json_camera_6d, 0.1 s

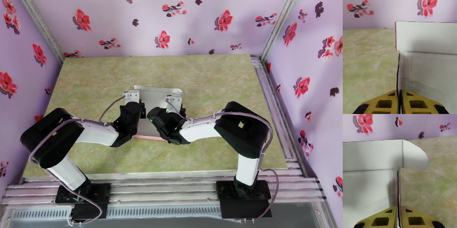R 22 -46 890, 19 -64 74, 98 14 -13, 1. L -156 -63 905, -1 -65 76, 100 0 2, 1. Camera 848, -1 -54 -84
{"right": {"position": [0.022, -0.046, 0.890], "rotation": [0.025, -0.755, -0.656, 0.981, 0.144, -0.128], "gripper": 0.001}, "left": {"position": [-0.156, -0.063, 0.905], "rotation": [0.016, -0.758, -0.652, 1.000, 0.004, 0.020], "gripper": 0.001}}

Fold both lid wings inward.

{"right": {"position": [0.022, -0.046, 0.889], "rotation": [0.026, -0.754, -0.657, 0.981, 0.145, -0.128], "gripper": 0.000}, "left": {"position": [-0.158, -0.064, 0.904], "rotation": [0.019, -0.752, -0.659, 1.000, -0.002, 0.031], "gripper": 0.000}}
